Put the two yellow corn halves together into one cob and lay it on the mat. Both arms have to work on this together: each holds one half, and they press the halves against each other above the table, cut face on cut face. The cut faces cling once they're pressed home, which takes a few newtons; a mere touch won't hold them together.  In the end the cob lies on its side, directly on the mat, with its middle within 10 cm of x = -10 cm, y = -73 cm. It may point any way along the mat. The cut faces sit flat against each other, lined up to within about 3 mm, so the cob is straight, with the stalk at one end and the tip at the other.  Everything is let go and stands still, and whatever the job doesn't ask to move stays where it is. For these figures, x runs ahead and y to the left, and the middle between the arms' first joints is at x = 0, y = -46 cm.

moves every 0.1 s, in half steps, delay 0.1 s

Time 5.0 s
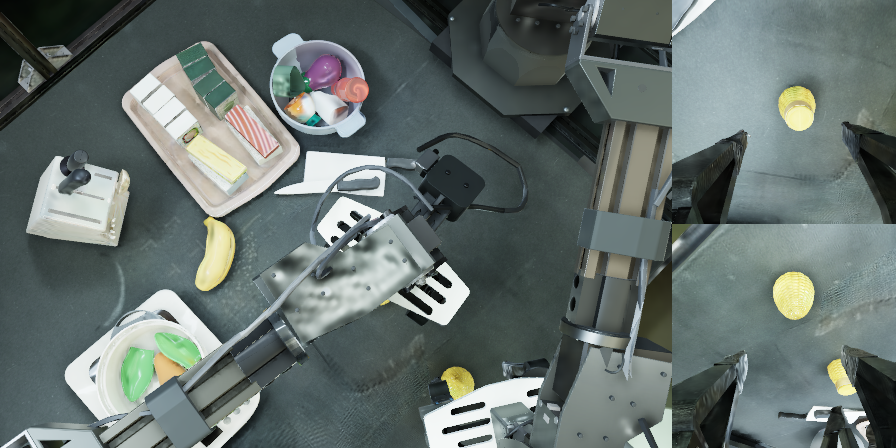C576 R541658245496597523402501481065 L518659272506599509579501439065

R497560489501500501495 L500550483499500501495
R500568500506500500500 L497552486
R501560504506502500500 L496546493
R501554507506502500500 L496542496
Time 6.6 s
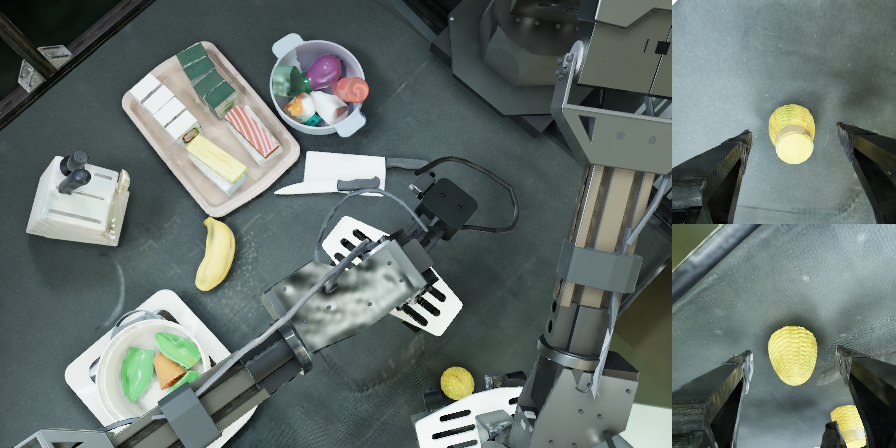C576 R540672241496598520402500481059 L519671270508599511579500439059

R501520513507502499500 L490528496496498504500
R501516510 L492524497497498506500
R500512508 L493516499
R500506506 L497506500
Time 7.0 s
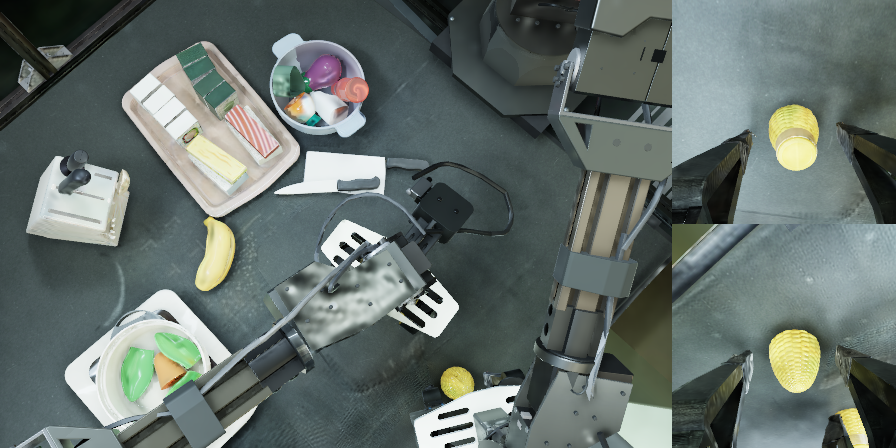C576 R540674242496597522402500481059 L518674270506599509579501439059

R500504503
hold
hold
hold
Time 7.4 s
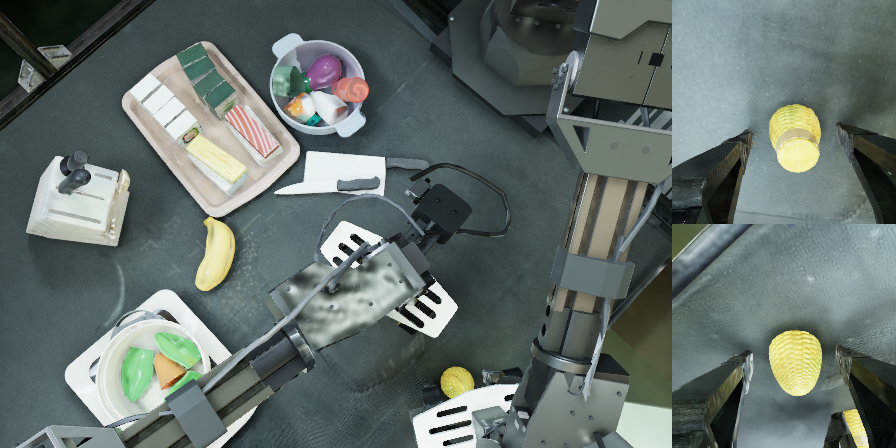C576 R540675243496597523402501481059 L518674270505599509579501439059

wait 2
R500500500499500501465 L501498501500500500465
R500500500499500501465 L501498501500500500465
R500498500500500500478 L501498501499500499478
R500498500500498500489 L500498503499500499490
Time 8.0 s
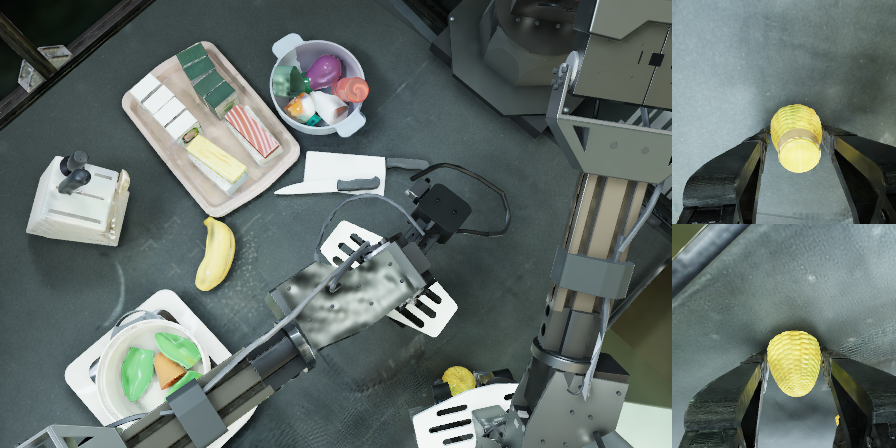C576 R540675243496597523402501482035 L518674270505599509579501439034

R499496499500500500490 L500500500501500499491
R499498499500500500490 L499500501500500500491
R500498497 L499502499500500500491
hold
